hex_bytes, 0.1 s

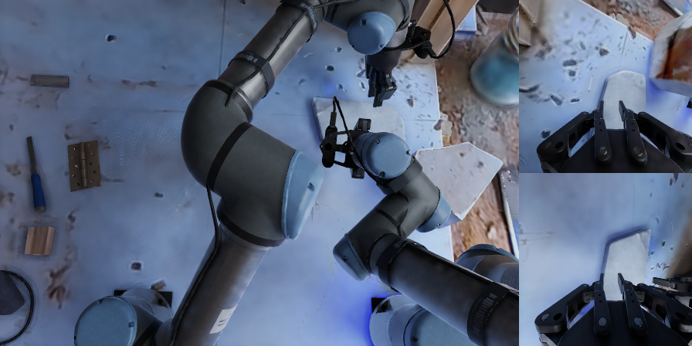R 221 914 338, 5 92 39, 10 -39 91, 30. L 282 911 470, 7 93 -35, 18 -36 -92, 33. Camera 973, -1 96 29, 100 1 0

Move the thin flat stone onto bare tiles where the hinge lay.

8017FB80C800800800A867FE7F48058008008009E9
